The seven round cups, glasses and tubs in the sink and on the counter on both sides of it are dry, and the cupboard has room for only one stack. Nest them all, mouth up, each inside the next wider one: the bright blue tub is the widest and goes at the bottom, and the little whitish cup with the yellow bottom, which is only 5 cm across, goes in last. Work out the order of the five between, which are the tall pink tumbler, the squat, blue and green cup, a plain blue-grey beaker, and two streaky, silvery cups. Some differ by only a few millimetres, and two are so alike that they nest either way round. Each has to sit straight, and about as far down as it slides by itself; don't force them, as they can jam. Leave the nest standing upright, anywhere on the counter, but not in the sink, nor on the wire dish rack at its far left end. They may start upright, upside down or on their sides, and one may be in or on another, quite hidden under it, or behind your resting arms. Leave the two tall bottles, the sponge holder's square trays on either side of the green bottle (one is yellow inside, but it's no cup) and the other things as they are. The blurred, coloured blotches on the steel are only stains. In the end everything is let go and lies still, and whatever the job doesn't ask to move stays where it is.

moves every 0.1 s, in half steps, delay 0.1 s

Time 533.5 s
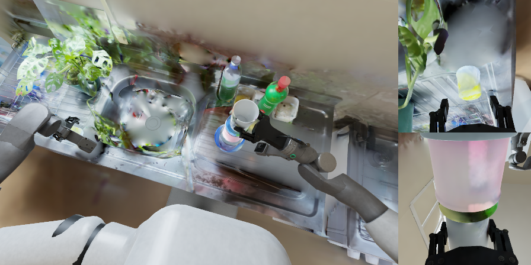C572 R528632303414483548452500412062e622614205 L370682310468593520448500414067e371598221

R500508498
R498510498
R498510498
R500510500
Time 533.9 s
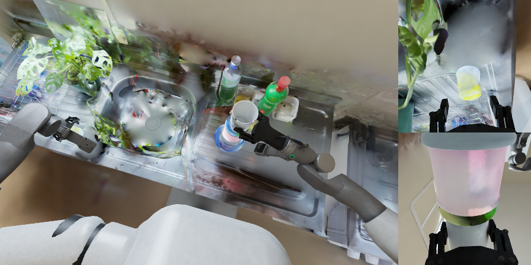C572 R528633303414483547452500412062e622615205 L370682310468593520448500414067e371598221

R500508500
R500504498
hold
hold
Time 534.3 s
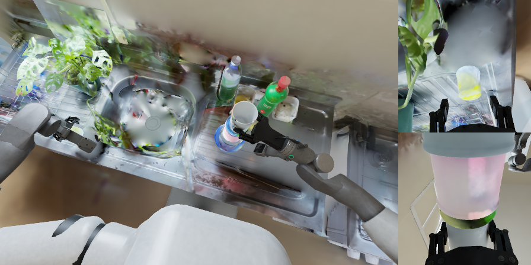C572 R528634303414483548452500412062e621615206 L370682310468593520448500414067e371598221

hold
R496508501503500504490
R494516503
R496524503
R500524502
R500520500
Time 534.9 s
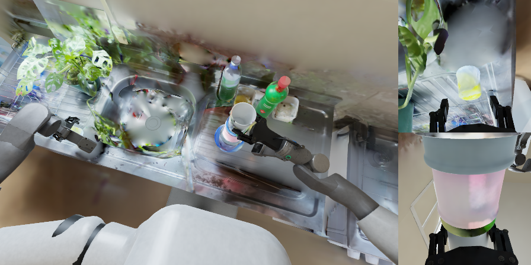C572 R527637303414481547452500412062e621617207 L370682310468593520448500414067e371598221

R498516500
R498510500500500502514
R500504500500500502512
R500502500500500500511
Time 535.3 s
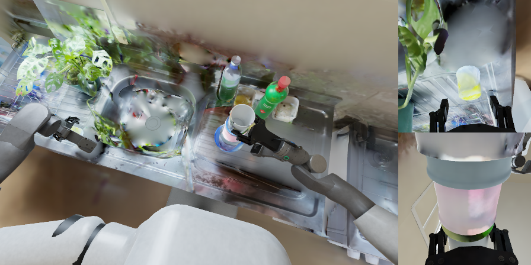C572 R527639303414480547452500412066e620618208 L370682310468593520448500414067e371598221

hold
hold
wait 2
R511504494
R519502490
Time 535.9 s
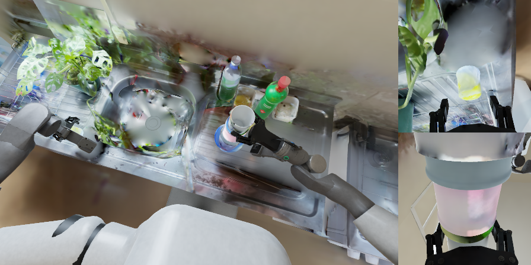C572 R528639303414480547452500412072e621618207 L370682310468593520448500414067e371598221

R522502490
R520500488
R518502488
R517500491
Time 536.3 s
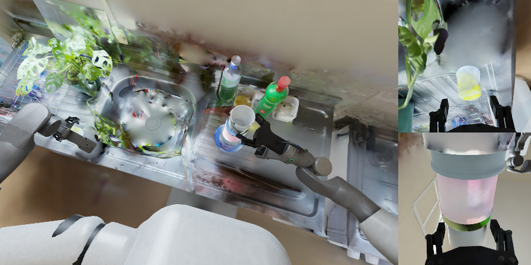C572 R532639301414481547452500412072e621617205 L370682310468593520448500414067e371598221

R513500492
R513500493
R511500494
R511500494
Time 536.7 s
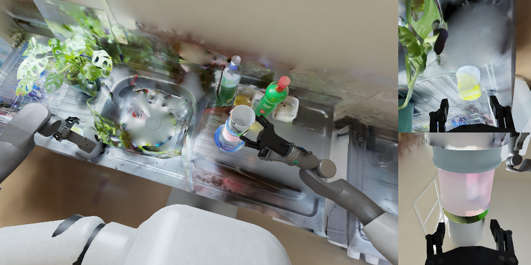C572 R534639299414481547452500412072e622616203 L370682310468593520448500414067e371598221

R511502494
R511502494
R509500496
R509500496
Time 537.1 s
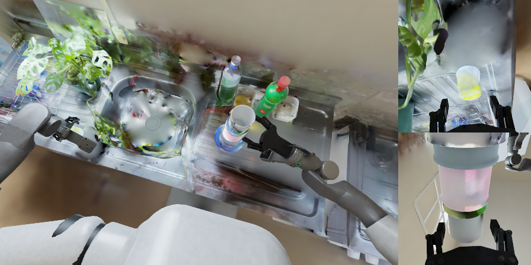C572 R536639298414481547452500412072e622615202 L370682310468593520448500414067e371598221

R509500496
R509502496
R509502496
R509500494
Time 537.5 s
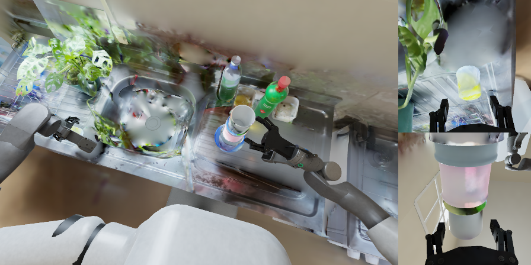C572 R537639297414481547452500412072e622614201 L370682310468593520448500414067e371598221

R509500494
R509500494
R507500495
R507500497
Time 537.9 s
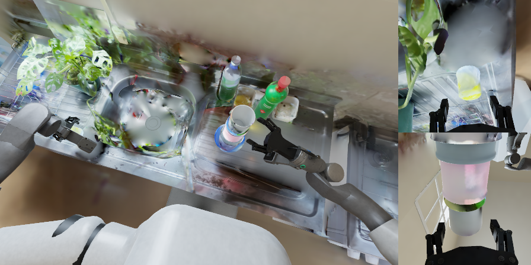C572 R539639297414481547452500412072e622614200 L370682310468593520448500414067e371598221

R504500499
hold
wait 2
L492510501
L486520503
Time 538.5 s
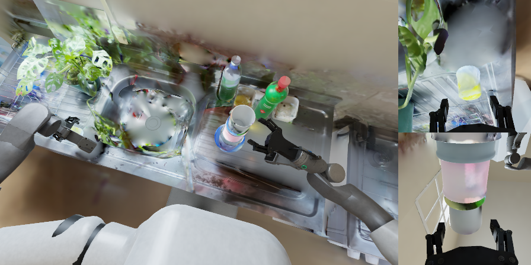C572 R540639296414481547452500412072e622614199 L369682310468593520448501414067e371598222

L484524503
L489526504
L489528504e500484520
L491528504e500484522
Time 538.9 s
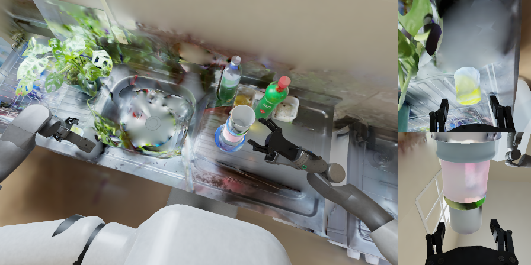C572 R540639296414481547452500412072e622614199 L367687311468593520448501414067e371598223

L491526504
L493526507
L493524505
L494520503
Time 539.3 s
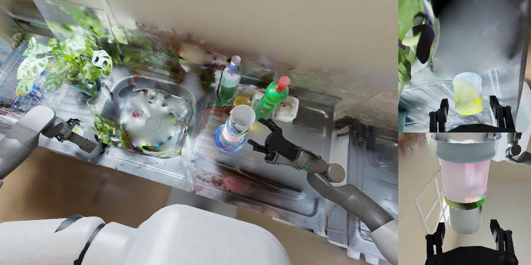C572 R540639296414481547452500412072e622614199 L365692312468593520448500414067e371596226

L494520503
L498514502
L498510502
L498510502
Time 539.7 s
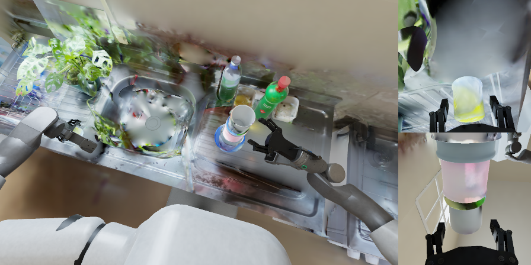C572 R540639296414481547452500412072e622614199 L364694312468593520448500414067e371596228

L498508502500500500460
L500504500500500500460
L502502502500500500460
L502502502500500500460
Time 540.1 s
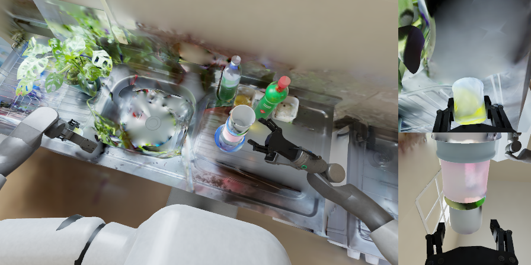C572 R540639296414481547452500412072e622614199 L363695313468593520449500414046e371597228

L502502500500500500460
L502502500500500500460
L502490500
L502480500
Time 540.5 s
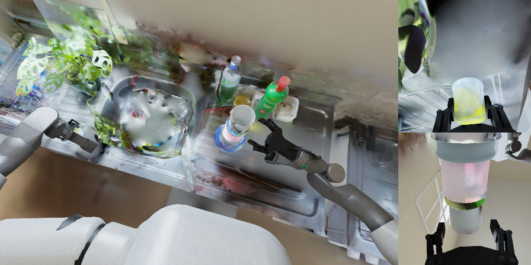C572 R540639296414481547452500412072e622614199 L364695312468593519449500414046e371596228

L500470502
L501466504e500486492
L501464504e500486492
L498476500
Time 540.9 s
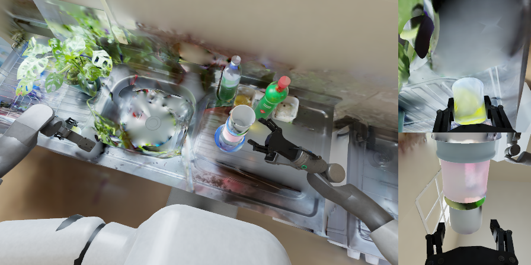C572 R540639296414481547452500412072e622614199 L364690313468593519449500414046e371595227

L498490500
L498496500
hold
hold
hold
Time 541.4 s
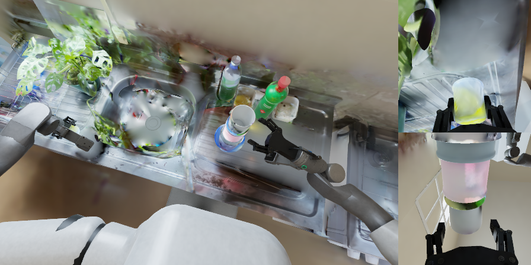C572 R540639296414481547452500412072e622614199 L364688313468593520448500414046e371594226

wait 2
L506498497497502496490e500496500
L521490492493502487490e502488498
L539476489492504477490e503476495
L557460491490508469490e505464495
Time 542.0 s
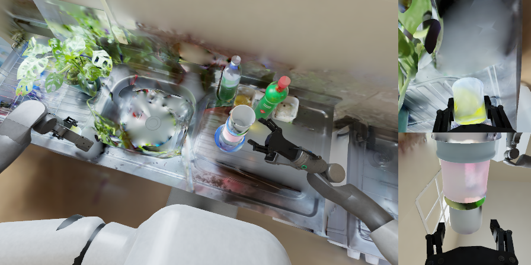C572 R540639296414481547452500412072e622614199 L369686311478596516447502415046e372592226

L572446494491512465490e508456499
L580434501494516467490e508454500
L580430505496516468490e509456504
L569440507499516474490e509464506
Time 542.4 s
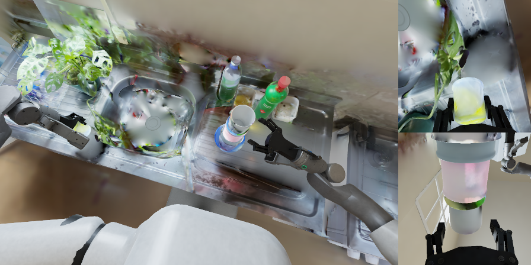C572 R540639296414481547452500412072e622614199 L385675310503599512441511420046e373585225

L542462506499510486490e507476505
L515484503501504496490e503490504
hold
hold
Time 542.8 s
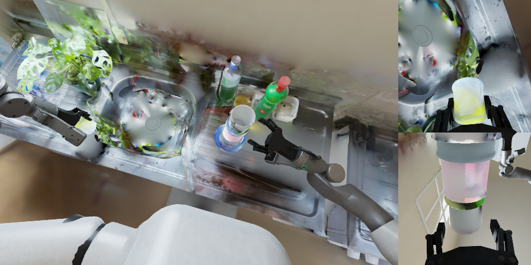C572 R540639296414481547452500412072e622614199 L392668311512599511438516424046e374581226

hold
hold
L519504503499504494490e500504508
L571512509497510482490e497510529
L643522514493520465490e496520556
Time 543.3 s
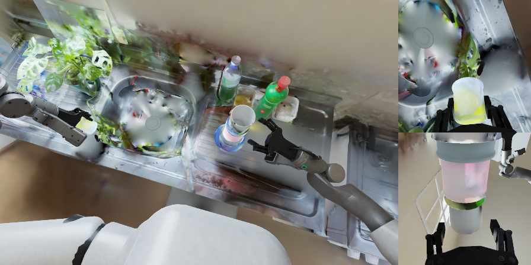C572 R540639296414481547452500412072e622614199 L395669311516598510437518425046e374581228

L709524505490528447490e496536576
L756514484485530432490e498556586
L784490461480528416490e502576587
L782454441474522405490e509596578
